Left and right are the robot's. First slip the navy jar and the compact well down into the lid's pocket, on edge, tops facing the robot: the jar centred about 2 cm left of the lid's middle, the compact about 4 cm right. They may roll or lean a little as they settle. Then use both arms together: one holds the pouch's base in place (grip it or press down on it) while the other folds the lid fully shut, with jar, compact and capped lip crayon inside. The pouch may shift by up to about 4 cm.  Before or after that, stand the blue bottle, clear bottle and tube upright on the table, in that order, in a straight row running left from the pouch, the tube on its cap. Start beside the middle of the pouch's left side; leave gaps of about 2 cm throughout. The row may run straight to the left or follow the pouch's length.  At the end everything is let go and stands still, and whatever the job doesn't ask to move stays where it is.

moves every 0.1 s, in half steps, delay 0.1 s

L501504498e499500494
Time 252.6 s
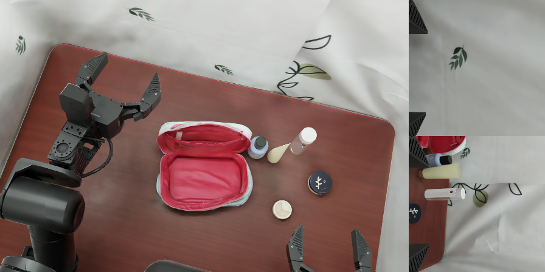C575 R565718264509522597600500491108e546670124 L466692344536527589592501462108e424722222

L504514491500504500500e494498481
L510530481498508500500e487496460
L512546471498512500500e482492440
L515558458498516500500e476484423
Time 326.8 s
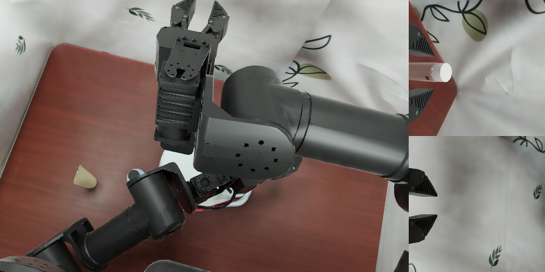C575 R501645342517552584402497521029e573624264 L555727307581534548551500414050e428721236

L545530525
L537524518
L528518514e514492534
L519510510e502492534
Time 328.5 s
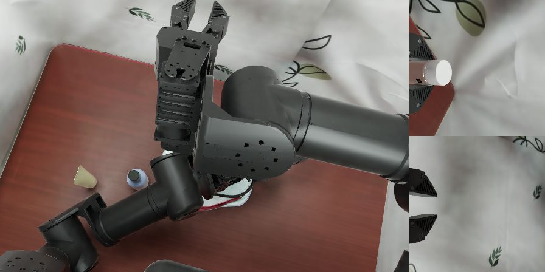C575 R501645342517552584402497521029e573624264 L564726311581534547550500414034e432719249

hold
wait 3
L495496503500498498490e497502495
L482494510501492494490e491506479
L463492517500484490490e484512458
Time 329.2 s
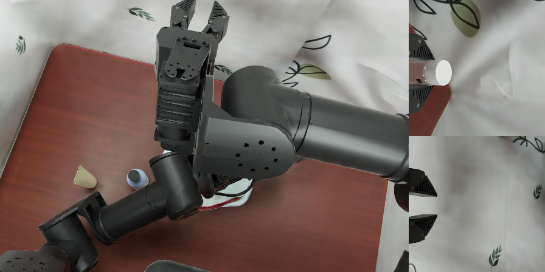C575 R501645342517552584402497521029e573624264 L562724313581532550552500415034e432719246

L440494524499476488490e477516437
L413494532501468485490e471516418
L385496537503462485490e463512402
L358500535504456489490e458504389
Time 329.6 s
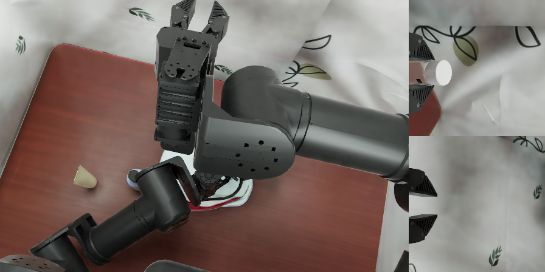C575 R501645342517552584402497521029e573624264 L546722320571524567569495428034e426721232

L335502530504452491490e454494381
L316502520507450494490e450482374
L300500507511450502490e448468370
L296492490512454506490e448454372
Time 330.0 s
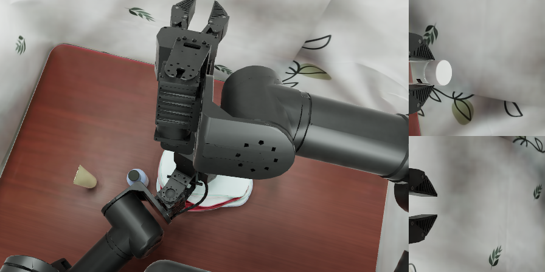C575 R501645342517552584402497521029e573624264 L509720325544516589590496456034e417718209

L301482474512458509490e450442380
L313472463516460515490e452434390
L336462456516466517490e457430403
L364456453514474517490e462428416
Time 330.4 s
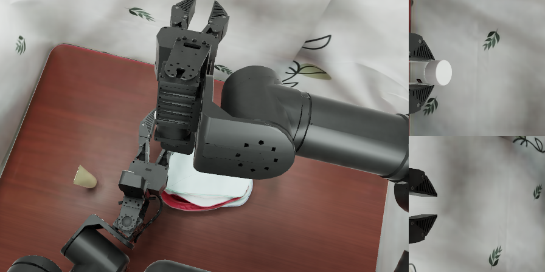C575 R501645342517552584402497521029e573624264 L476714321519508598598506481034e409709190

L391452453514480517490e468430431
L419456459512486516490e473438447
L444466470509492512490e481452463
L469478481506496507490e489470478
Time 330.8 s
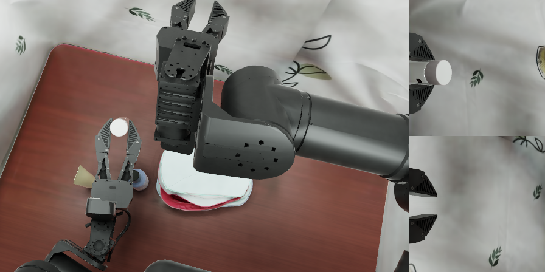C575 R501645342517552584402497521029e573624264 L454704312505499600598519496034e403696177

L488492491e494486491
L497500497
hold
hold
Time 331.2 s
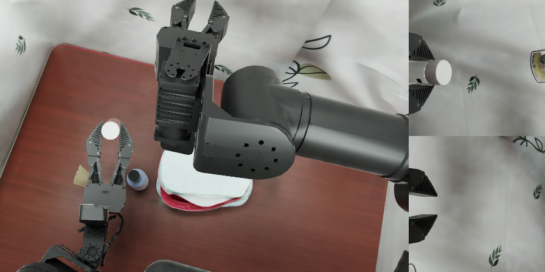C575 R501645342517552584402497521029e573624264 L453703311504498600598520497034e402692174

hold
L493534477487498495490e496476482
L473602428456494477490e490428449
L456648381435488466490e488386429
L459622386445486474490e491396443
L480556441473494490490e496448474
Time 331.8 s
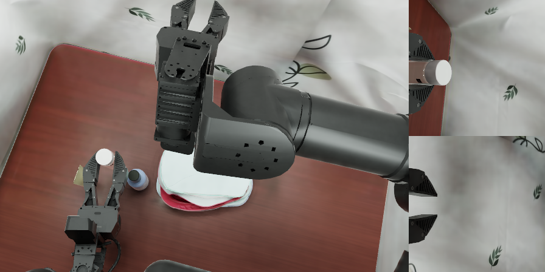C575 R501645342517552584402497521029e573624264 L445726293499532595600501500034e400680166

L497510486
hold
hold
hold
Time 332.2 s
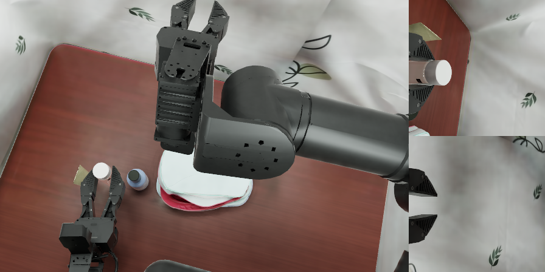C575 R501645342517552584402497521029e573624264 L445728292500534594600500500034e400675164

L502508500
L502516500
L502524500e469518528
L500524502e463520533
L504518501
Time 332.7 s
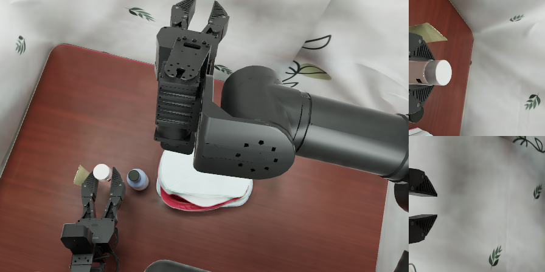C575 R501645342517552584402497521029e573624264 L445732292499535594600500501034e398677166

L502512500
L502506500500500500514
L502502501502500500510e488506511
L502500501502500500508e488504511
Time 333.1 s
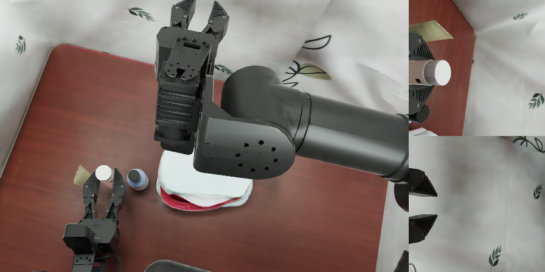C575 R501645342517552584402497521029e573624264 L445733292499534594600500501041e396678168

L502504500
hold
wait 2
L501494487
L500484473
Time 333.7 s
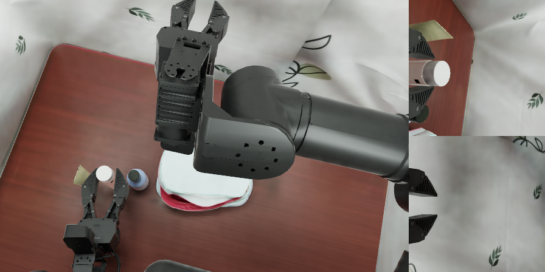C575 R501645342517552584402497521029e573624264 L445732291500534594600500500042e394677169

L501470469
L500460473
L501440469e474438496
L500428463e472422494
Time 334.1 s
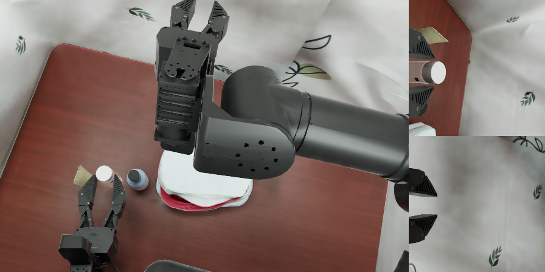C575 R501645342517552584402497521029e573624264 L445724285499533594600500501042e392668166

L501424461498500500507
L499426461498500500507
L501458477498500499505
L500490490
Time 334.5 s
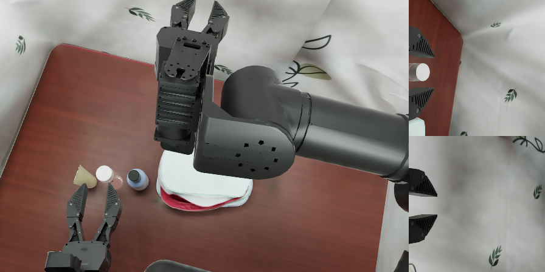C575 R501645342517552584402497521029e573624264 L445711280500533594600500500047e389655165

hold
hold
hold
hold
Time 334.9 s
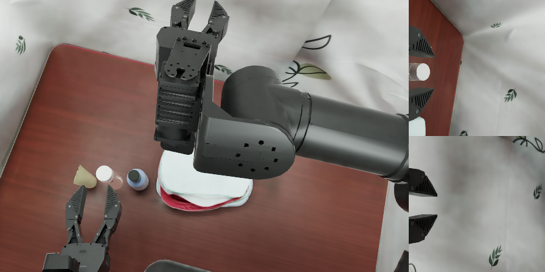C575 R501645342517552584402497521029e573624264 L445711279500534594600500500048e388653165

hold
hold
hold
hold
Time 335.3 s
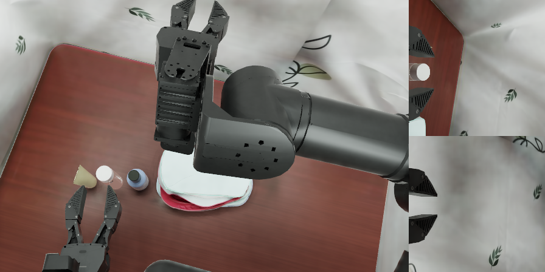C575 R501645342517552584402497521029e573624264 L445711279499534594600500501048e388652165

hold
hold
hold
hold
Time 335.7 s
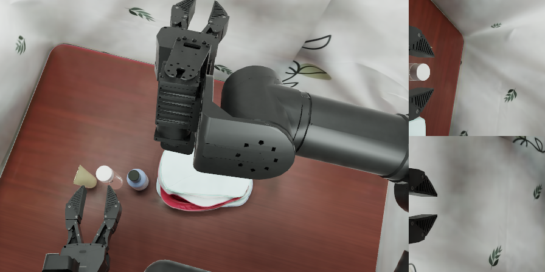C575 R501645342517552584402497521029e573624264 L445711279499534594600500501048e388652165

hold
hold
hold
hold
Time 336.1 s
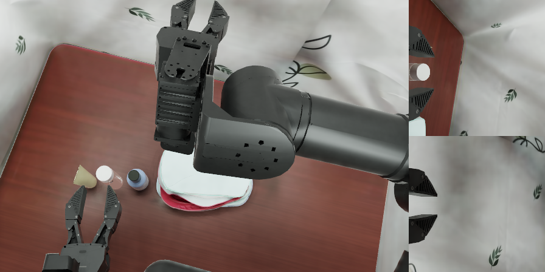C575 R501645342517552584402497521029e573624264 L445711279499534594600500501048e388652165

done
